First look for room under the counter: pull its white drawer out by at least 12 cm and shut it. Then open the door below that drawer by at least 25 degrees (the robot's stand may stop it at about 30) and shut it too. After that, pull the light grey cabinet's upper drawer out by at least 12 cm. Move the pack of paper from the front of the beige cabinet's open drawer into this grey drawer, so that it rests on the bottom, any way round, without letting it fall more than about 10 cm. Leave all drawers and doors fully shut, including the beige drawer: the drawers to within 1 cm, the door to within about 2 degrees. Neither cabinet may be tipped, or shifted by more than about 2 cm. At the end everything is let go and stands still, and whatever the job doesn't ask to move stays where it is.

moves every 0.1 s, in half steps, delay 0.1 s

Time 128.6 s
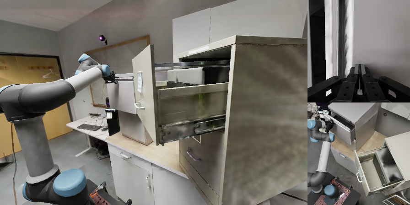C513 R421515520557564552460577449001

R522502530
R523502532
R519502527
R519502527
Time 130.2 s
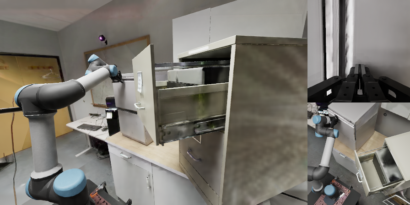C513 R431515533557564552460577449001

R508502511
R508504511
R508504509
R506502509
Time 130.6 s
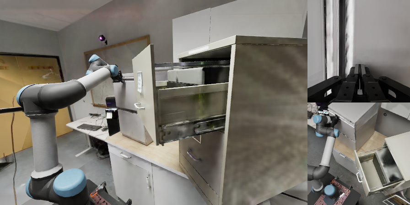C513 R432515534557564552460577449001

R506502509
R506504509
R508504509
R508504509
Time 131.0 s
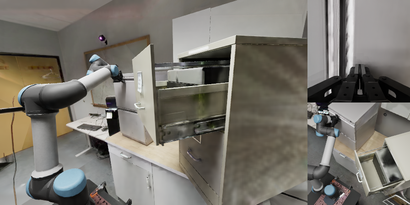C513 R433515535557564552460577449001

R508504509
R508504509
R508504509
R508504509
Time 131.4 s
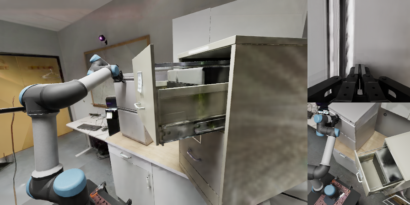C513 R433515536557564552460577449001

R505504507
R505504507
R505504507
R505504505
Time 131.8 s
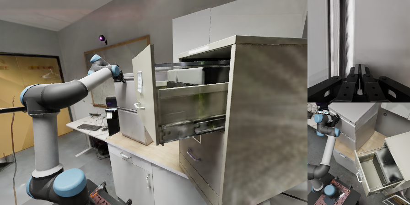C513 R434515536557564552460577450001

R503504504
R503504504
R503504504
R503504504
R502504502
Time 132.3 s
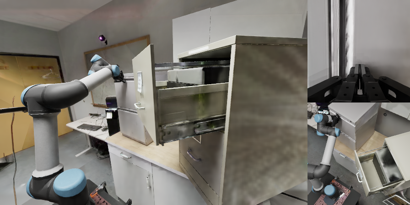C513 R434515537557564552460577450001

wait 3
R507498495502504502499
R524490477505510505499
R551476447512522510499
R579460413519532513499
R593446382526544517499
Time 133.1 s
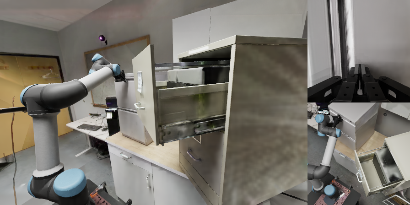C513 R440513532558564550453577456001

R600438356531552521499
R602434331537558521499
R598436312543564522499
R586438294547568521499
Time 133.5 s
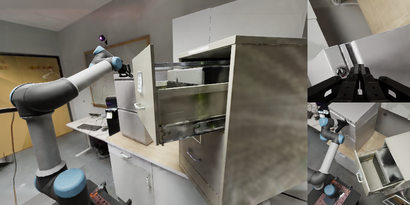C513 R458503506566562542435575490001

R570442283549572521499
R549450281551572519499
R531458282554574516499
R510468290556572514499
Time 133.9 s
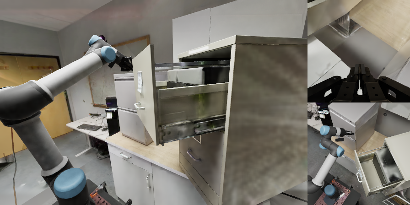C513 R471493468574560530433562541001

R494478302553570512499
R477488319551564508499
R467494339548560505499
R461500363543554502499
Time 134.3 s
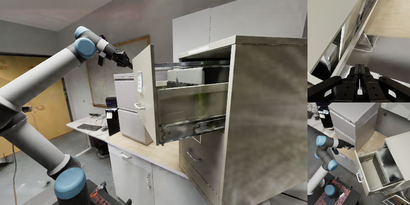C513 R470490434580558516457537582001

R460502388539548503499
R462506412531538502499
R469506435524528499499
R478506461514518499499
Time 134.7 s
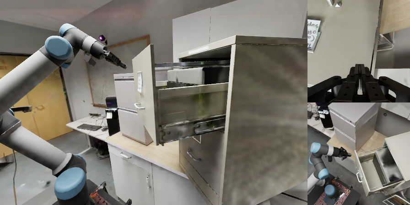C513 R464490414582557506482516597001

R489502484506508499499
R495500495
hold
hold
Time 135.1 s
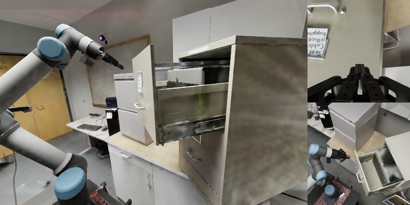C513 R462490411583556503488512598001

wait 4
R509500504
R522500508
R531500510
R533500510
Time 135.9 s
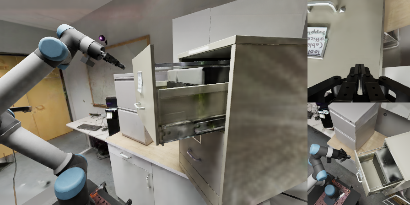C513 R464491412583556503488512598001

R533498510
R535498512
R526498507
R517498505
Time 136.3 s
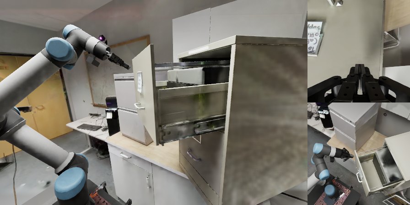C513 R470491413583556503488512598001

R511498502
R513498504
R513498504
R513498506
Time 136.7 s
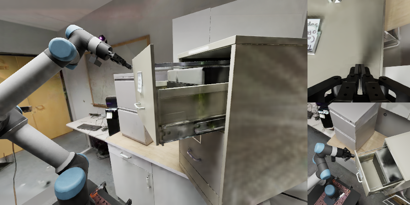C513 R472491414583556503488512598001

R513498506
R513498506
R513498506
R517498505
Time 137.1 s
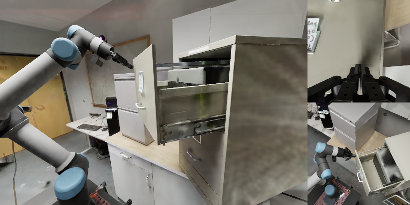C513 R473491415583556503488512598001

R520498506
R526498509
R531498510
R537498511
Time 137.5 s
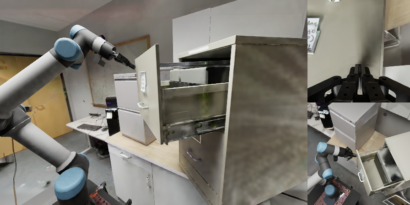C513 R476491415583556503488512598001

R537498511
R537498511
R537498511
R533498512
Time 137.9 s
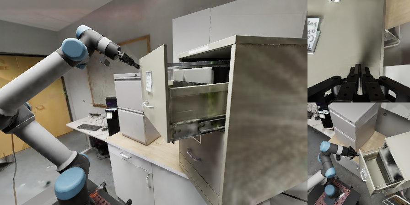C513 R482491417583556503488512598001

R533498512
R535498512
R537498511
R537498511
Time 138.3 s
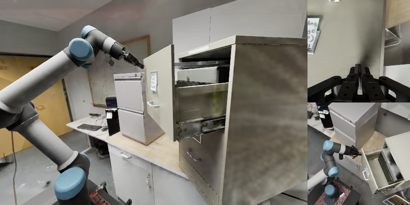C513 R487491419583556503488512598001

R533498510
R533498510
R534498510
R537498511
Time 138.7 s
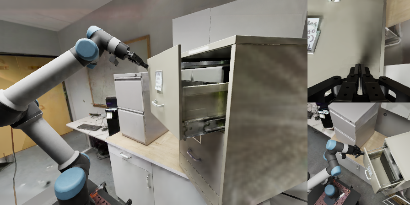C513 R492491420583556503488512598001

R537498511
R533498510
R533498510
R534498510
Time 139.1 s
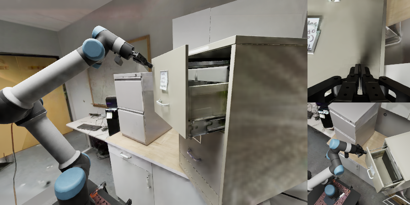C513 R498491422583556503488512598001

R537498511
R537498511
R533498510
R533498510
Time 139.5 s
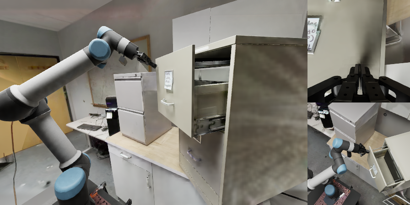C513 R503491424583556503488512598001

R534498510
R537498511
R537498511
R533498510
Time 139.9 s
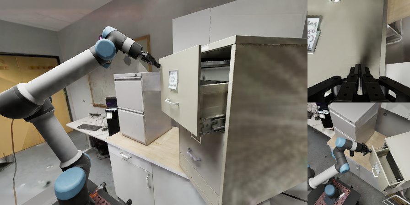C513 R509491426583556503488512598001

R533498510
R534498510
R537498511
R537498511
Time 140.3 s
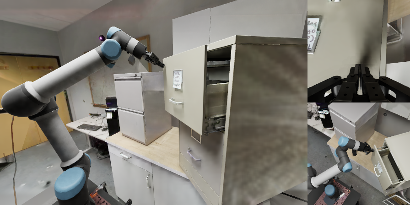C513 R514491427583556503488512598001

R533498510
R533498510
R534498510
R537498511
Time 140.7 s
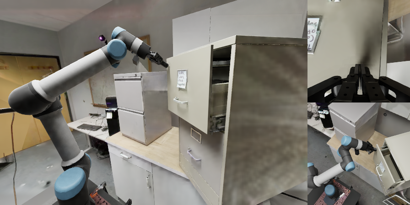C513 R519491429583556503488512598001

R537498511
R533498510
R532498508
R530498508
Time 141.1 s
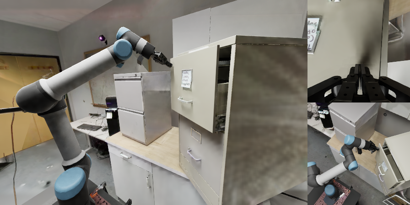C513 R525491430583556503488512598001

R530498508
R528498509
R528498507
R526498507
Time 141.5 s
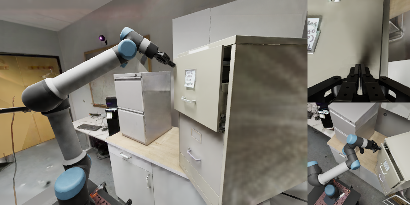C513 R529491432583556503488512598001

R522498506
R517498505
R517498505
R517498505
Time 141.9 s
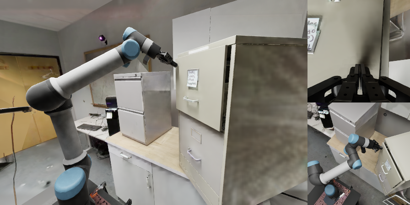C513 R532491433583556503488512598001

R517498505
R515498503
R515498503
R513498504
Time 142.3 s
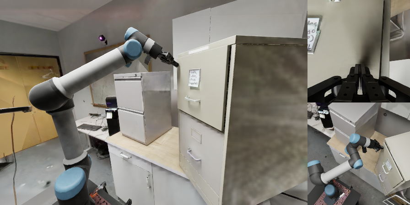C513 R534491433583556503488512598001

R513498504
R513498504
R513498502
R511498502
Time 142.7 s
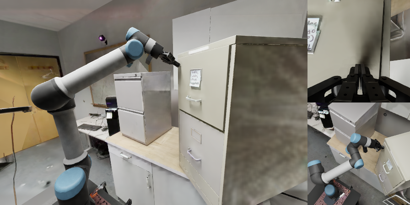C513 R536491434583556503488512598001

R509498502
R511498502
R511498502
R511498502
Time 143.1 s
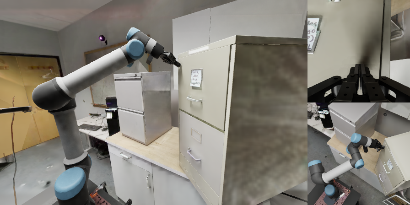C513 R537491434583556503488512598001

R511498502
R511498502
R511498502
R509498502
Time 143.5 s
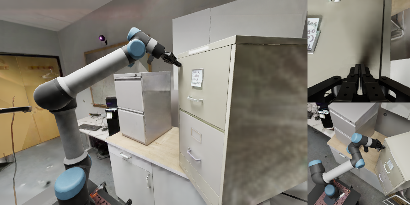C513 R538491434583556503488512598001

R509498502
R506498501
R506498501
R504498501
R504498501
R504498501
R504498501
R504498501
R504498501
R504498501
R504498501
R504498501
R504498501
R504498501
R495490497502500500540
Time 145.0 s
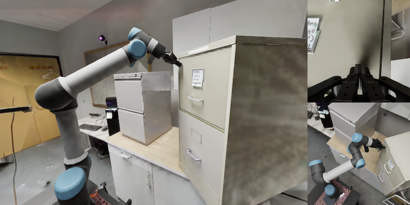C513 R538491435583556503488512598001

R487482494502500500540
R478476492502500500540
R476474492500500498540
R474474493500500498540
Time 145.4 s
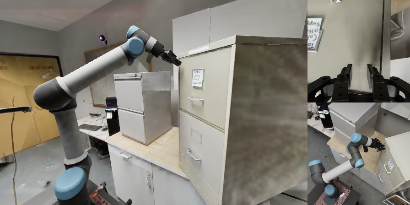C513 R536489434582557504488512599029

R474474493500500500540
R474474493500500500538
R474474493500500500527
R474474491500500498516
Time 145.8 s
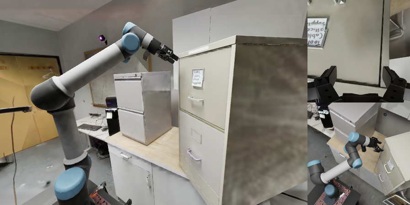C513 R532485433582557503488512599075

R472474491
R472474491
R474474493
R482480493
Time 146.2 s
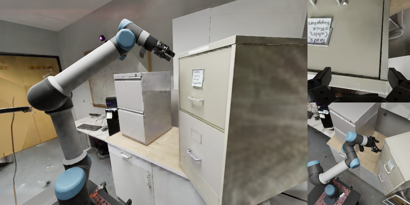C513 R527481431583556503488512598085

R491488498
R496494499
R498494498
R498496498
hold
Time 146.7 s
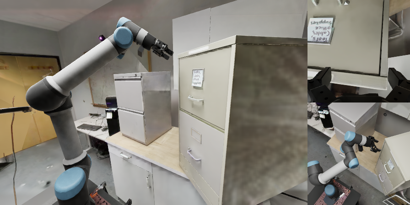C513 R526480431583556503488512598085

hold
hold
hold
hold
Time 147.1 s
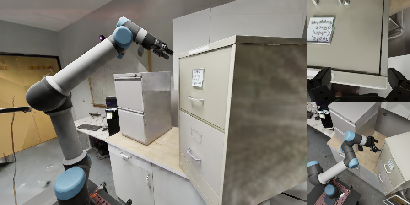C513 R526480431583556503488512598085

hold
hold
hold
hold
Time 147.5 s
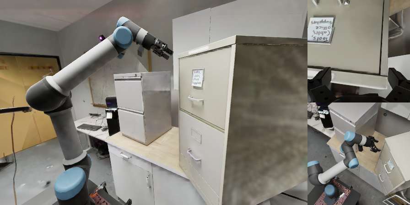C513 R526479431583556503488512598085

hold
hold
hold
hold
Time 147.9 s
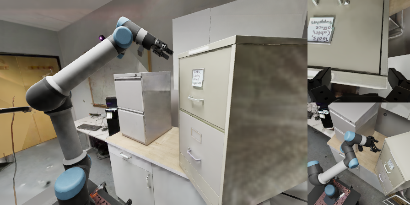C513 R526479431583556503488512598085

done
